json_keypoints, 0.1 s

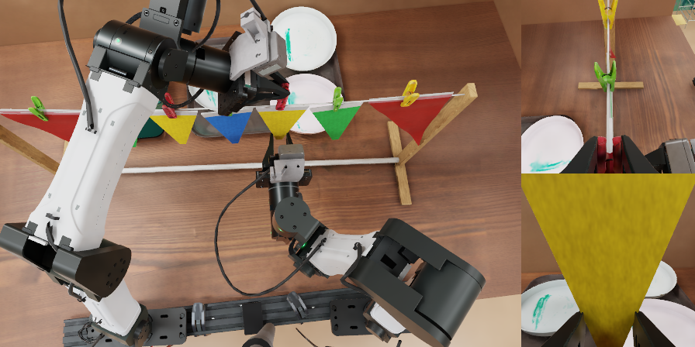R 339 -58 195, 100 0 2, 0 -100 -1, 28. L 348 -50 367, 1 -86 -50, -100 0 -1, 14. Camera 50 -6 853, 32 -2 -95, -5 -100 0
{"right": {"points": [219.2, -58.0, 192.7, 339.0, -33.5, 195.2, 339.2, -81.7, 194.8]}, "left": {"points": [346.9, 54.1, 427.4, 330.4, -49.7, 366.9, 364.8, -49.8, 367.5]}}

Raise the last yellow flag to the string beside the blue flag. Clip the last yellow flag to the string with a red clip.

{"right": {"points": [219.1, -58.0, 192.8, 339.0, -40.9, 195.2, 339.1, -74.2, 194.9]}, "left": {"points": [347.1, 51.8, 416.0, 337.1, -51.6, 355.2, 357.1, -51.6, 355.2]}}
